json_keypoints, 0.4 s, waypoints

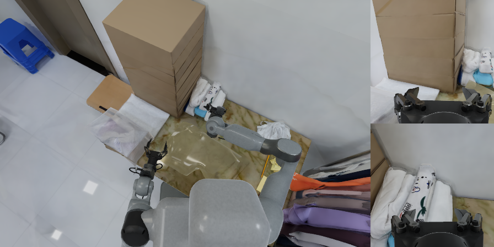R 683 -123 155, 75 -10 -65, -23 -97 -12, 82. L 420 224 188, 95 -13 -27, -15 -99 -4, 89. Camera 49 40 1338, 39 3 -92, 4 -100 -1
{"right": {"points": [593.0, -110.4, 233.2, 695.3, -73.6, 161.3, 671.7, -171.8, 149.4]}, "left": {"points": [305.9, 239.8, 219.8, 412.4, 169.8, 186.0, 428.5, 277.9, 189.9]}}

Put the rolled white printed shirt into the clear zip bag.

{"right": {"points": [613.4, -30.9, 189.5, 730.9, -18.3, 135.6, 688.7, -105.7, 114.7]}}
